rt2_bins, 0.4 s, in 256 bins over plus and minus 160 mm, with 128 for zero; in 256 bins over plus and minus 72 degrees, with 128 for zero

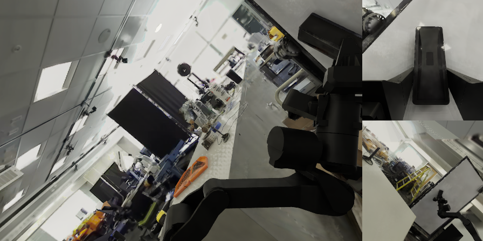R 564 -391 179, 78 -34 52, -60 -62 50, 44. Camera 152 -529 342, 54 84 -7, 52 -40 -76

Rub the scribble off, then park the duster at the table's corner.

0 135 134 123 128 128 128 255
